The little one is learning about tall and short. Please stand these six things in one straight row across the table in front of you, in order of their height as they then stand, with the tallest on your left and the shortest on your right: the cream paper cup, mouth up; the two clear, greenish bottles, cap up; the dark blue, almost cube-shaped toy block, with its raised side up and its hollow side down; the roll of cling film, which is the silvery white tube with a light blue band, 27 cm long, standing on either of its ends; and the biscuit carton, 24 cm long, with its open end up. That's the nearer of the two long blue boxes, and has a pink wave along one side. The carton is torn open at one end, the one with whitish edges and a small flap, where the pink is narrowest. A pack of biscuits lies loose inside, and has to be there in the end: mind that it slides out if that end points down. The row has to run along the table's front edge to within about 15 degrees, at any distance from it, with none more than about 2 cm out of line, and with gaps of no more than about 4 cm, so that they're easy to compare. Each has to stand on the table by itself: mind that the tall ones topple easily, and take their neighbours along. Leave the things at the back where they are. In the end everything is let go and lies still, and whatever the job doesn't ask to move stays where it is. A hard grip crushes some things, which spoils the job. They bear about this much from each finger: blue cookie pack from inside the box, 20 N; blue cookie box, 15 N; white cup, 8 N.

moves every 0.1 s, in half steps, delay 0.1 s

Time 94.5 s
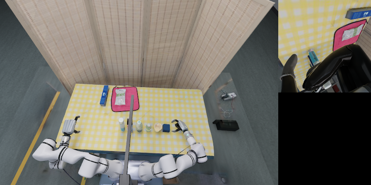C557 R586833372413549508509500600081e602749295 L387786357547577544495453588100e377717298

R540444495500498500514
R538444493500498498511
R530450496500500498509
R524458498500500498506
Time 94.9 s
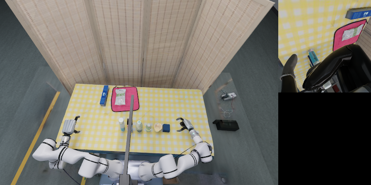C557 R594822371413549508510500600096e605740294 L387786357547577544495453588100e377717298

R516472497
R510482497e505488490
R502492498e503496490
R502496500
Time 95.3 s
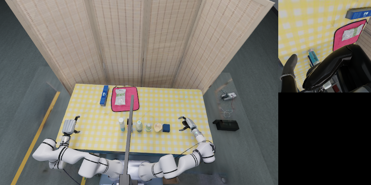C557 R597817371414550508509500600098e606735293 L387786357547577544495453588100e377717298

R502498500
R502500498
hold
hold
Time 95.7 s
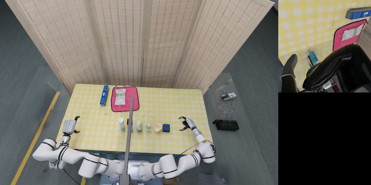C557 R597816371414550508509500600098e606735293 L387786357547577544495453588100e377717298

hold
hold
hold
hold
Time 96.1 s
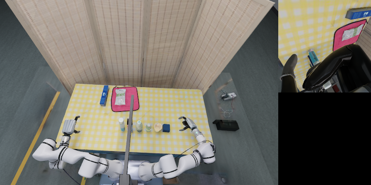C557 R597816371414550508509500600098e606735293 L387786357547577544495453588100e377717298

hold
hold
hold
hold
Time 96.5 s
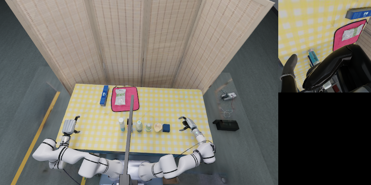C557 R598816371414550508509500600098e606735292 L387786357547577544495453588100e377717298

hold
hold
hold
hold
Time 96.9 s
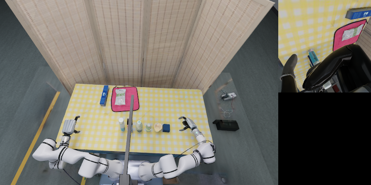C557 R598816371414550508509500600098e606735292 L387786357547577544495453588100e377717298

done
